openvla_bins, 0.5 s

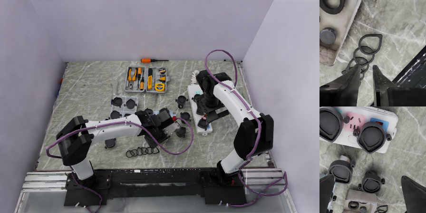R 214 37 934, 23 45 86, 33 80 -50, 88. L -25 179 924, 24 41 88, 51 71 -48, 17. Camera 953, 1 -52 -85

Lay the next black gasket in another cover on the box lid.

128 128 128 128 128 128 254 134 141 131 129 138 144 48
